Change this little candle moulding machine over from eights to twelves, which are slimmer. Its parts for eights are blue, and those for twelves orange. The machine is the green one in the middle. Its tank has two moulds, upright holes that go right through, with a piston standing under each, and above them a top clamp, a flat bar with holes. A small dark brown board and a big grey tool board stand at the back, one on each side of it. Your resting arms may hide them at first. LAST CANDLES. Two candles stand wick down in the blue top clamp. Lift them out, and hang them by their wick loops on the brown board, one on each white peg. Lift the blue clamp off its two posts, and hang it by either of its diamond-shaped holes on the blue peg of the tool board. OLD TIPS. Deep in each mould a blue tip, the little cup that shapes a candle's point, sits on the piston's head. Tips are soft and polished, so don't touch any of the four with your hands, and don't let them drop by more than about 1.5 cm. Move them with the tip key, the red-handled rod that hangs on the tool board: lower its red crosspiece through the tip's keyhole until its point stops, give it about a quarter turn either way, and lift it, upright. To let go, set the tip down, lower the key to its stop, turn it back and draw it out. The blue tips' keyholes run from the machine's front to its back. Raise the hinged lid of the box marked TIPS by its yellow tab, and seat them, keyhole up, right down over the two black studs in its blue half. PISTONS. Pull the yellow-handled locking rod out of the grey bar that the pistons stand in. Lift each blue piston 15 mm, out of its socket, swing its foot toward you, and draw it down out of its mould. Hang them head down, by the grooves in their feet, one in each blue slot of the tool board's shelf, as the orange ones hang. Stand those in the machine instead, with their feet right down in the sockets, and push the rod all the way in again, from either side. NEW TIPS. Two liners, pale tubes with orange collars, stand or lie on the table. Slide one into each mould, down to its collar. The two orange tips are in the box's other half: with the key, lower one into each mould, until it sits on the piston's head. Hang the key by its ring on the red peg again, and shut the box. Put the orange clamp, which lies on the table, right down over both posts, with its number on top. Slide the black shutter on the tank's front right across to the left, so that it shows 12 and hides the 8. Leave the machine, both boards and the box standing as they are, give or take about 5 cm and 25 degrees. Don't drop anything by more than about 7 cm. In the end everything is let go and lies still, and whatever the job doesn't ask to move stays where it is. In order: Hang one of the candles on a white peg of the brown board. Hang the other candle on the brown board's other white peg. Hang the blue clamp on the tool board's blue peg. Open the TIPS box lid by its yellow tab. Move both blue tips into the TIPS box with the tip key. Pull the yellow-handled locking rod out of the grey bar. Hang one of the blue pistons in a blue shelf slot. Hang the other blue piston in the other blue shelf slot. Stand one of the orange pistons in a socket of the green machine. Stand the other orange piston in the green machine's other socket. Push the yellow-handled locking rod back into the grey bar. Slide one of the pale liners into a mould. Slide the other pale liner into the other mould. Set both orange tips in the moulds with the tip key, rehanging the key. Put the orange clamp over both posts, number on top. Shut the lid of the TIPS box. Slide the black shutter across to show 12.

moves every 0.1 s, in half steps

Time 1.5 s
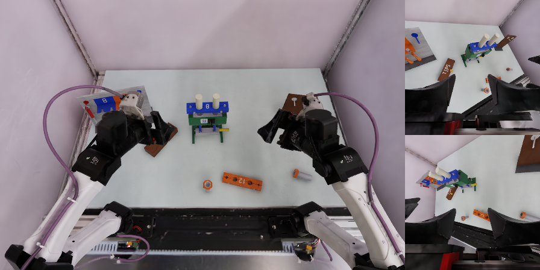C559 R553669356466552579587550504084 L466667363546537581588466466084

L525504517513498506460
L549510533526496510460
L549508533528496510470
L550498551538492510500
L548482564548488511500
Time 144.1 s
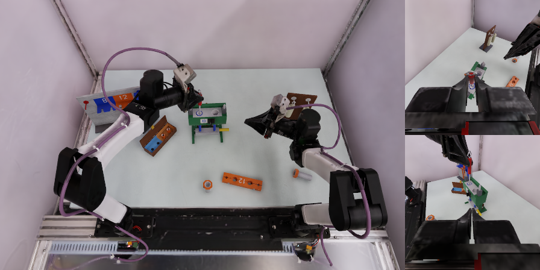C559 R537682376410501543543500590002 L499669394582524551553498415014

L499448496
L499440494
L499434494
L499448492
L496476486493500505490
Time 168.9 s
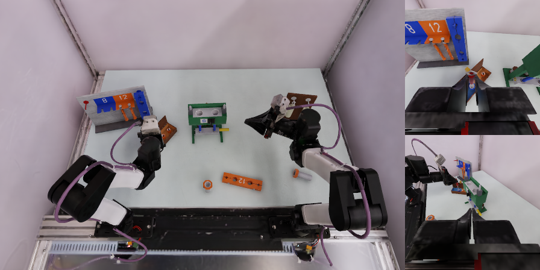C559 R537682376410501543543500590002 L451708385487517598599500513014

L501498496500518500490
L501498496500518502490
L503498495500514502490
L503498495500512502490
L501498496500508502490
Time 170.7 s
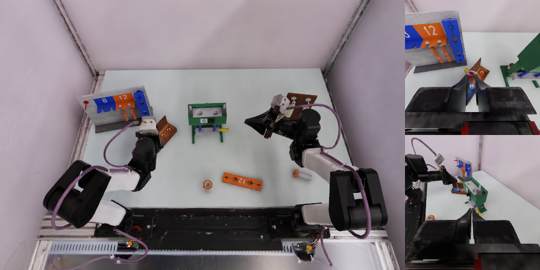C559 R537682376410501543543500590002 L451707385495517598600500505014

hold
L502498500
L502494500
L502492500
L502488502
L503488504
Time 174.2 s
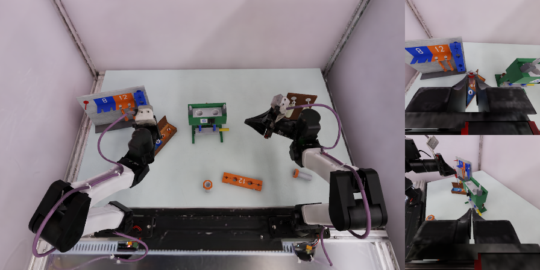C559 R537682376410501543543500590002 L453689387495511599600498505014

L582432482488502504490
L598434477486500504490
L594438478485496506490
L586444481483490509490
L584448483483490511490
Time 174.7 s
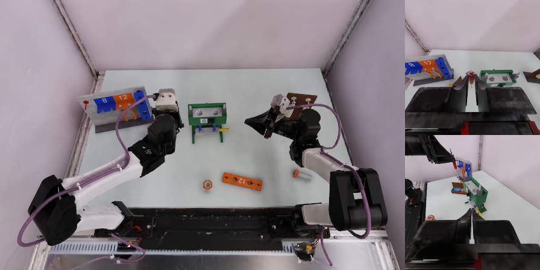C559 R537682376410501543543500590002 L474670385500510600600495500014

L585448485483490511490
L587446487485490510490
L579470500487490510490
L571496514488492512490
L564518523488492514490
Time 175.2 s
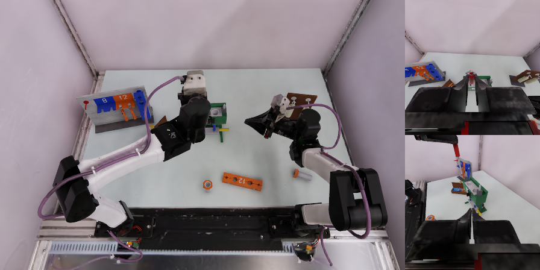C559 R537682376410501543543500590002 L494654385499512599600494502014

L541524518488494514490
L546526521491496509490
L546526525493498507490
L556524534495498505490
L547530529495498505490
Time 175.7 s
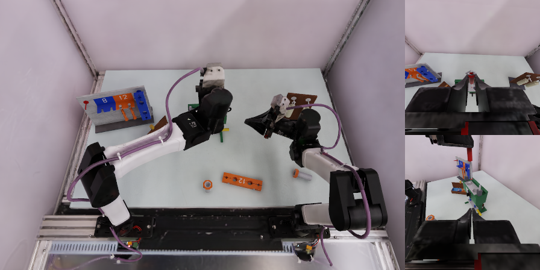C559 R537682376410501543543500590002 L506656393496514599600497504014

L531542518495500505490
L517544508495500505490
L513540506
L511538504
L507544503
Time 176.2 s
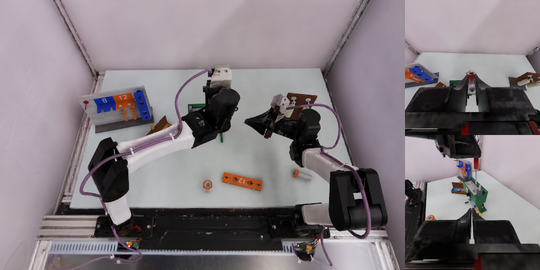C559 R537682376410501543543500590002 L510660395496515599600498504014

L502546500
L500550498
L497556496495500505490
L497558496495500505490
L499558496493500505490
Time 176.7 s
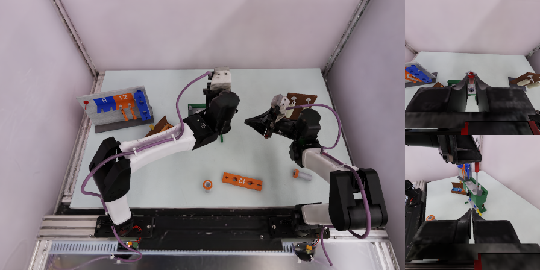C559 R537682376410501543543500590002 L510663395496514599600497504014

L497552496493500507490
L497546496493500507490
L497544496493500507490
L497544496493500507490
L497542496493500507490
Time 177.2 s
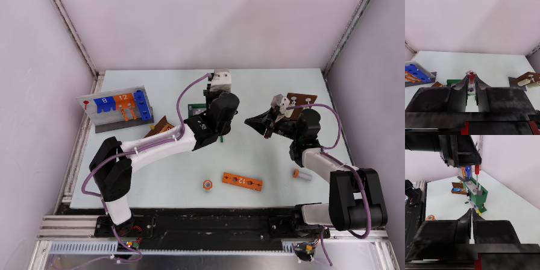C559 R537682376410501543543500590002 L510665395496514599600497504014

L497540496493500507490
L497526496495500505490
L497510496
L497502496
hold
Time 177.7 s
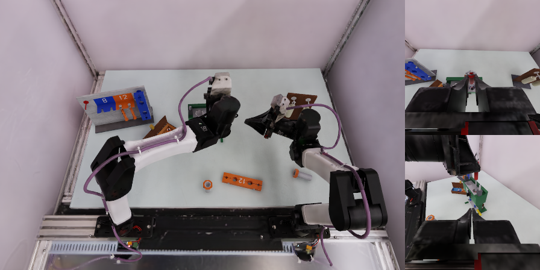C559 R537682376410501543543500590002 L510669395496517599600499505014

hold
hold
hold
L500496500
L500494500
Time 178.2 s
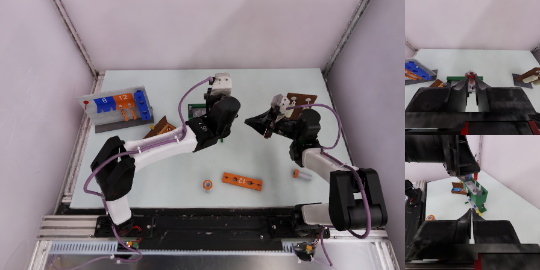C559 R537682376410501543543500590002 L510669395495517598600500505014

L500494500
L502502498
L502508498
L502514498
L504516497
L506512499
L506510499
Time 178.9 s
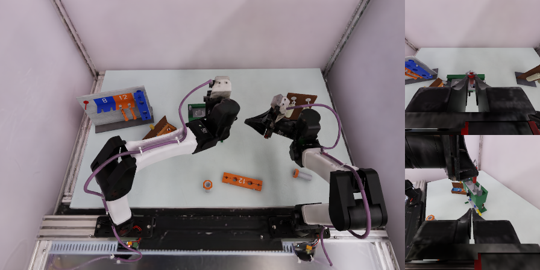C559 R537682376410501543543500590002 L509673394495519598600502505014

L508506499
L508504501
L508498501
L508496501
L508498501
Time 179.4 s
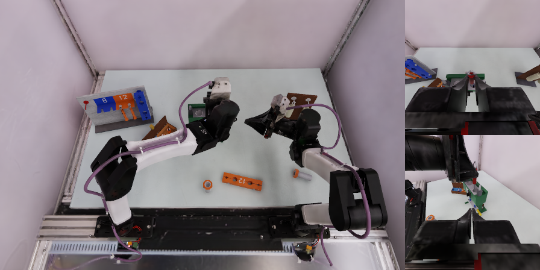C559 R537682376410501543543500590002 L509674394495518598600501504014

L506498501
L506500501
L504502499
L502504500
L500504500
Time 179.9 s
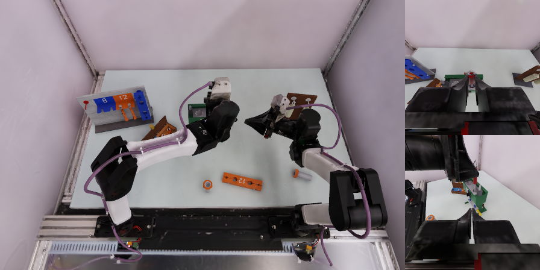C559 R537682376410501543543500590002 L510673394496517599600499504014

L500504502
L498504502
L498504502
hold
hold
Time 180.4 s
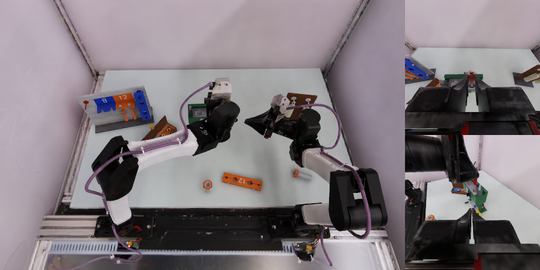C559 R537682376410501543543500590002 L511674394496517598600500504014

hold
L498506500
L498512500
L498516500
L498520500
L500514500
L500514500
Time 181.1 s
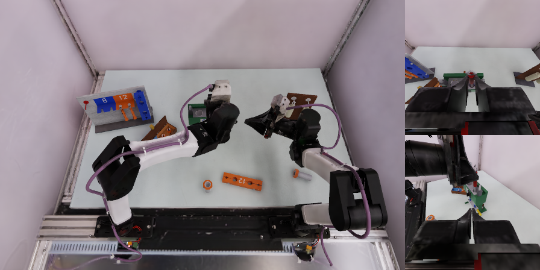C559 R537682376410501543543500590002 L510676394496517598600500504014

L500516500
L500520500
L500524502
L500516502
L498510500
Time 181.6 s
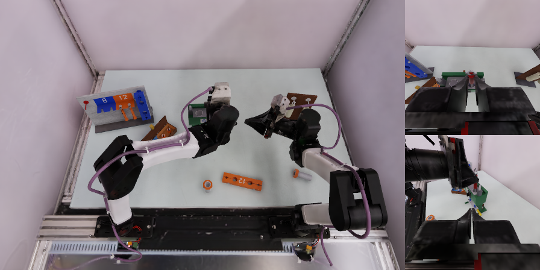C559 R537682376410501543543500590002 L511678395496517599600499504014

L498510500
L498510500
L500510500
L500510500
L500508500
L500510500
L500510500
L500508500
L500508500
L500508500
L502508498
L502508498496506503490
L502508498498508502490
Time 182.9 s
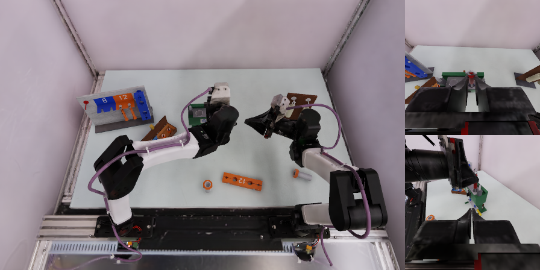C559 R537682376410501543543500590002 L510678395495516599600498505014

L500506498498512502490
L503506495498516502490
L504506497497518505490
L504506499495520505490
L504506499495522505490
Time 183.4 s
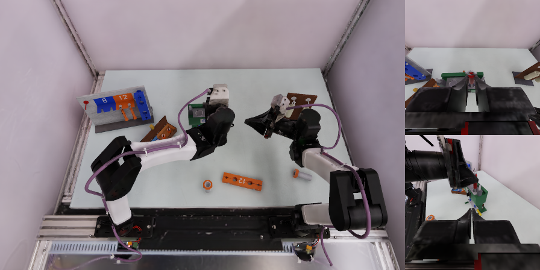C559 R537682376410501543543500590002 L510678394499514599600498501014

L504506499495524505490
L504506499497524505490
L506506499497526505490
L506506497497526505490
L506506499497528505490
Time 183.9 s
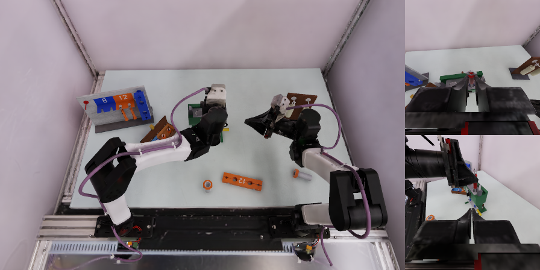C559 R537682376410501543543500590002 L511678394511514598599498489014

L506506499495530505490
L506506497497532505490
L506506497497532505490
L506506497497532505490
L508506497497532505490
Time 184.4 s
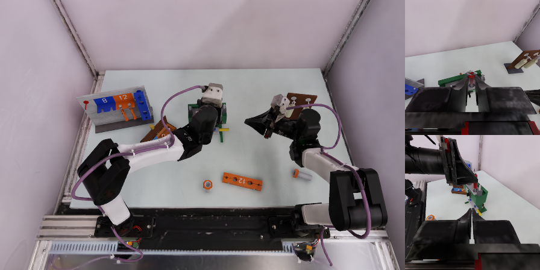C559 R537682376410501543543500590002 L511678394524515596597498476014

L508506497497532505490
L508506497497532505490
L507506495497532505490
L507506495499532504490
L505506495499532504490
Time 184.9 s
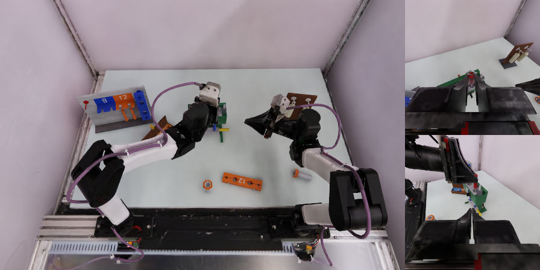C559 R537682376410501543543500590002 L511678395540515591592499460014

L507506493499534504490
L507506493499534504490
L507506493499532504490
L507506491499532504490
L507506491499532504490
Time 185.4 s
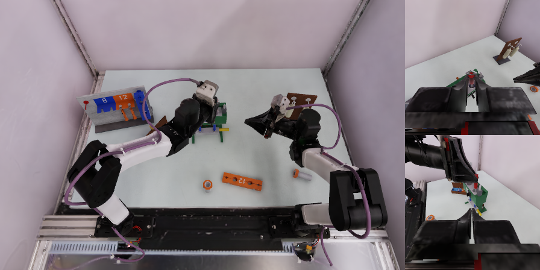C559 R537682376410501543543500590002 L512678395554515583584499446014

L504506489499532504490
L504506489499532504490
L504506489499532504490
L504506489499532504490
L504506489499530506490
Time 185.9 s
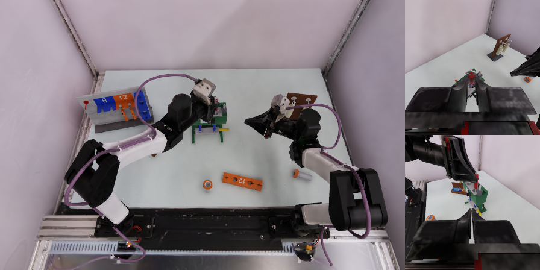C559 R537682376410501543543500590002 L512678395567515573574498433014

L504506489501530506490
L504506489501530506490
L504506489499530506490
L505506491499530504490
L505506493499530504490
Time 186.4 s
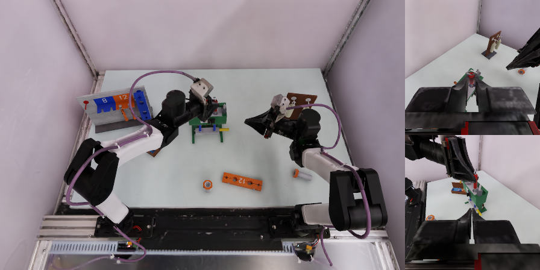C559 R537682376410501543543500590002 L512678394577514562563499422014

L505506493497530505490
L505506495497524507490
L505506495497516507490
L505506495497510507490
L504506497495506507490
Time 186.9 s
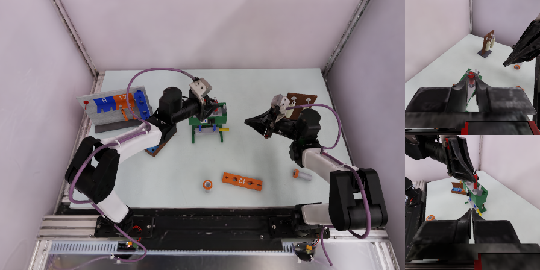C559 R537682376410501543543500590002 L513678393583513555555500417014

L502506498495504505490
L502506498495504505490
L502506498495504505490
L502506498494502503490
L500506498
